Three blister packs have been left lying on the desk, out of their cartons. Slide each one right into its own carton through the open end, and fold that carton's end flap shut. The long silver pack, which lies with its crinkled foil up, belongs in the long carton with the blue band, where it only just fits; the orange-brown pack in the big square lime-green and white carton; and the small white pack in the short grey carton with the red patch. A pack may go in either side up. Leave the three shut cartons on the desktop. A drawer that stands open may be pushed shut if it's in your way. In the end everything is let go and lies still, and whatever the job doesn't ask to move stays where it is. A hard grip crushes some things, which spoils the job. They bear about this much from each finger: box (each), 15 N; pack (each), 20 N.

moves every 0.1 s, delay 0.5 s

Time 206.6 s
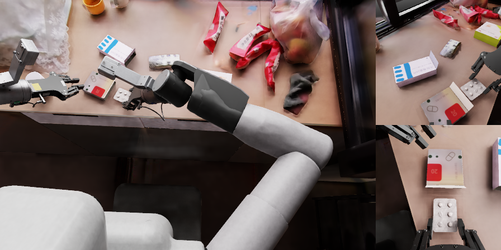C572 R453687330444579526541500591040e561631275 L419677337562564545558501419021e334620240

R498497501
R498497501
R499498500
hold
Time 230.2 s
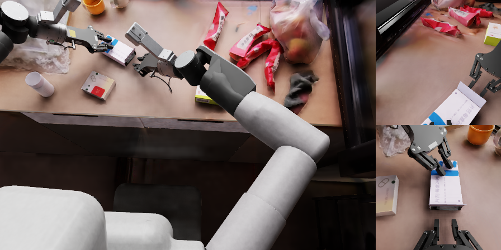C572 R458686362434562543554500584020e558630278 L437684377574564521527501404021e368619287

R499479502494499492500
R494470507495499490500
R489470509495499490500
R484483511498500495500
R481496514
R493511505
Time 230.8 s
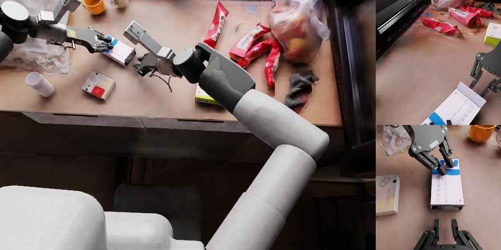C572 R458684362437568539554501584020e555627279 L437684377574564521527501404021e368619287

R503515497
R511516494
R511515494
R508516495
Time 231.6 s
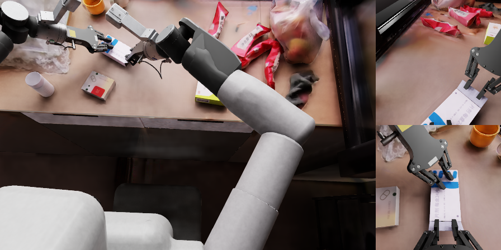C572 R454681365443573537554500584020e548623284 L437684377574564521527501404021e368619287

R498512502
R497508502
R496505502
R497503501
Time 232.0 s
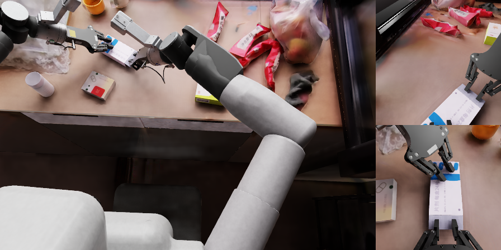C572 R455687364443573537554500584020e549625284 L437684377574564521527501404021e368619287

R499503500
R500503499
R500503499
R500502499
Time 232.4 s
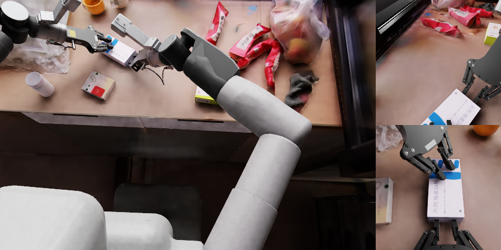C572 R454688365443574537554500584020e548626284 L437684377574564521527501404021e368619287

R500502499
hold
hold
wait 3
R505489497 L499489498
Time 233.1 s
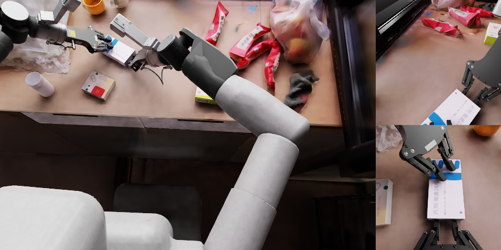C572 R454689365443574536554500584020e547626284 L437684377574564521527501404021e368619287

R510477494 L499478497
R519472493500500500513 L495471491501500499514
R524475492500500500513 L492471485501500499514
R527481491500500500523 L490475480501500499523
R526484491501500500516 L490477480502500499516
R527487491501501500523 L490479479501499499523
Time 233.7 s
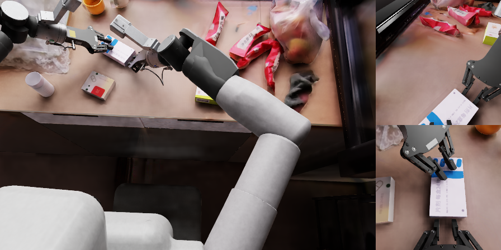C572 R456685363443574535553500585022e550624283 L436680375573565520527499404023e365617284

R527488490500501500516 L490478479501499499516
R524489491500500500519 L492480483501500499518
R520490493500500500511 L492482487501500499511
R512494497500500500506 L496488493501500499506
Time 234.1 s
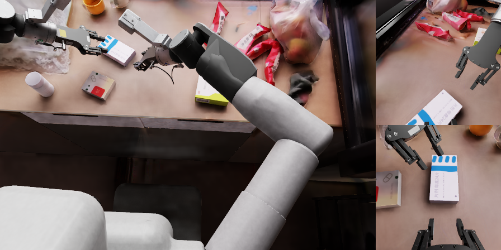C572 R464679360443574535553500585045e557621278 L433674368574565520526500403046e359613279

R505497500 L498492499
L500495501
L499495502
L499495502
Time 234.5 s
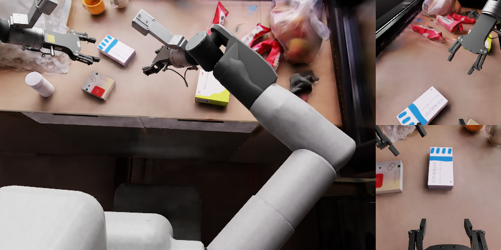C572 R473675356443574535553500585068e563619273 L430668360574565519526499404069e352610273

L499495503
L500496502
L500497502
L500498501
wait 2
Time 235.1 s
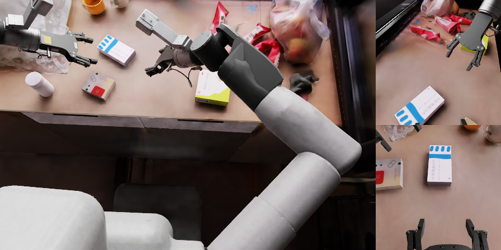C572 R474674355443574535553500585069e565619272 L430667359574564520526499404070e351610271

hold
hold
hold
hold
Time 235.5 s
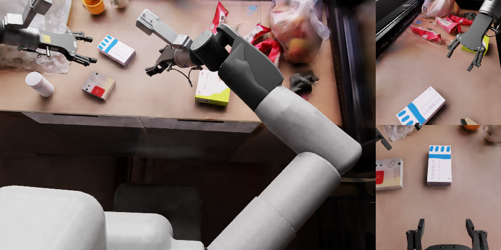C572 R474674356443574535553500585069e565619272 L430667360574564520527500404070e351610271

hold
hold
hold
hold
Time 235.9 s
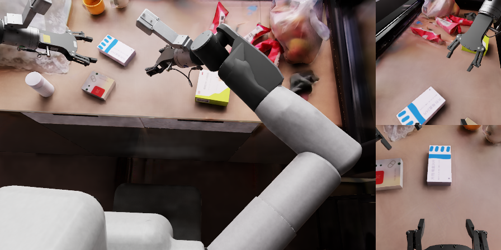C572 R474674356443574535553500585069e565619272 L430667360574564520527500404070e351610271

hold
hold
hold
hold
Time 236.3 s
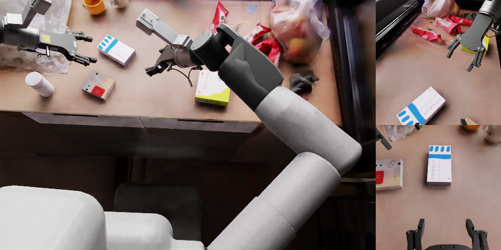C572 R475674356443574535553500585069e565619272 L430667360574564520527500404070e351610271

done
